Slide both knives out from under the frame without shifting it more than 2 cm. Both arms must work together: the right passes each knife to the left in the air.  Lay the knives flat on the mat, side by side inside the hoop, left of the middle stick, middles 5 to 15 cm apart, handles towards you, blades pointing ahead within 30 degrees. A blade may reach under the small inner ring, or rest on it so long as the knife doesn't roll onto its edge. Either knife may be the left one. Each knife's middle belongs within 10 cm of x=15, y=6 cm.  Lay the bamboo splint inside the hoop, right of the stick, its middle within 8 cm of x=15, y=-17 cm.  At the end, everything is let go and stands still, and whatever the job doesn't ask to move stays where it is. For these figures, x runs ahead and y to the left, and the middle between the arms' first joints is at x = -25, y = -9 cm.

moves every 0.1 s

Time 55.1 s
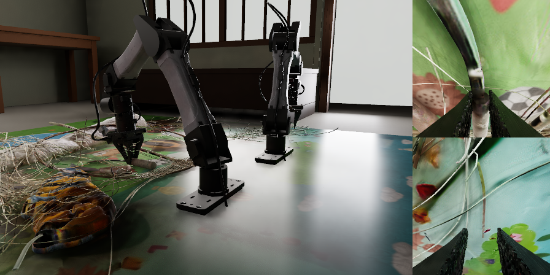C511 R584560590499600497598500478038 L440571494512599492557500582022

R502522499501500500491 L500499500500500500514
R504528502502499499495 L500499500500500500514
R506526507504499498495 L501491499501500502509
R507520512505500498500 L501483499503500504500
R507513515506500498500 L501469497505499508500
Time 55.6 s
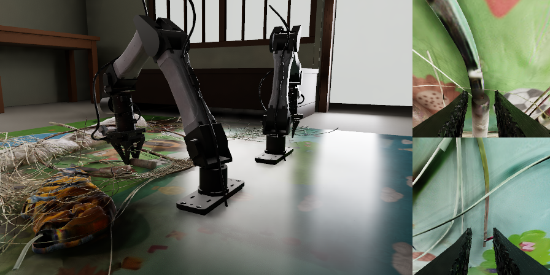C511 R584569586498600494598501478030 L440570495510599493557500582035

R507510514506500498500 L501454496508499512500
R506507512505500498500 L501454495508499512500
R505505510505500498500 L500451491508498514511
R505504510505500498500 L501455485507496513511
R505504509504500498500 L503459479505495512506
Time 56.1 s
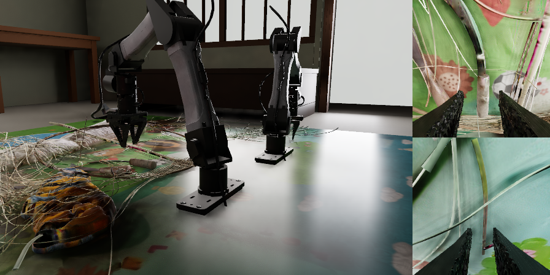C511 R584571587498600495598500478030 L439556493497600503557499582046

R505504509504500498500 L501455476506493513507
R504504509504500498500 L500454474507492514507
R504504509504500499500 L500454470506491513500
R504504508504500499500 L498465474504492510500
R504504508504500499500 L498469474504492509500
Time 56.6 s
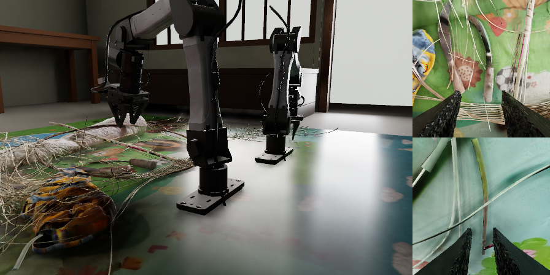C511 R584571587498600495598500478030 L438540488481597513553499585053

R504504508504500498500 L501475474502493507500
R504504508504500498500 L503475473502493507500
R504504508503500498500 L503475475502493507500
R504504508503500499500 L504479476502493505500
R504504508503500499500 L505485478501494504500
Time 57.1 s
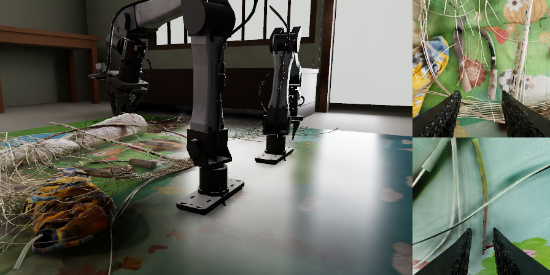C511 R584571587498600495598500478030 L437531484473595517550499587053

R504504509504500499500 L506489479500494503500
R504504509504500498500 L506490480500495502500
R504504509504500498500 L505489481500495502500
R504504509504500498500 L505488481500495503500
R504504508504500499500 L506487482500495503500
